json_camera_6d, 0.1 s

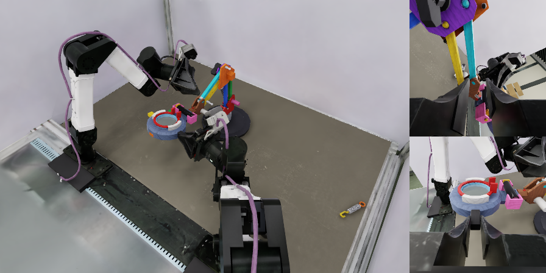R -57 -1 776, -69 -60 41, 70 -40 59, 16. L -31 -159 896, 86 27 -44, -34 -34 -88, 28. Camera 776, -1 -68 -73
{"right": {"position": [-0.057, -0.001, 0.776], "rotation": [0.189, -0.690, -0.698, 0.699, -0.405, 0.589], "gripper": 0.016}, "left": {"position": [-0.031, -0.159, 0.896], "rotation": [0.383, -0.903, 0.197, -0.341, -0.336, -0.878], "gripper": 0.028}}

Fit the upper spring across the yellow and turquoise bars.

{"right": {"position": [-0.057, -0.001, 0.776], "rotation": [0.189, -0.690, -0.698, 0.699, -0.405, 0.589], "gripper": 0.000}, "left": {"position": [-0.026, -0.160, 0.903], "rotation": [0.366, -0.901, 0.234, -0.322, -0.358, -0.876], "gripper": 0.028}}
